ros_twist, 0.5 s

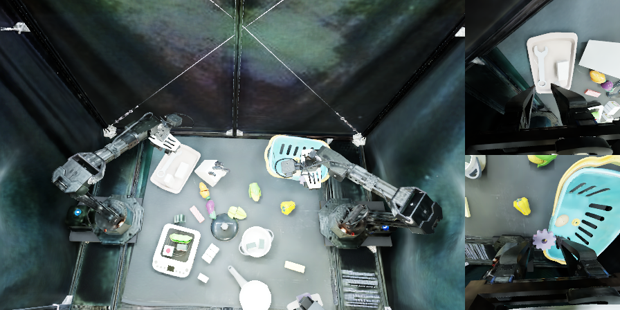R 142 -289 166, -3 4 -100, 100 7 -3, 53. L 270 283 122, -1 1 -100, -48 -88 0, 32. Camera -242 4 1248, 41 0 -91, 1 -100 1

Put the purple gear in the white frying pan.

right_twist: {linear: {x: -0.247, y: 0.104, z: -0.023}, angular: {x: 0.00, y: 0.00, z: 0.51}}
right_gripper: {position: 0.012}
left_twist: {linear: {x: 0.000, y: 0.000, z: 0.000}, angular: {x: 0.00, y: 0.01, z: 0.00}}
left_gripper: {position: 0.032}
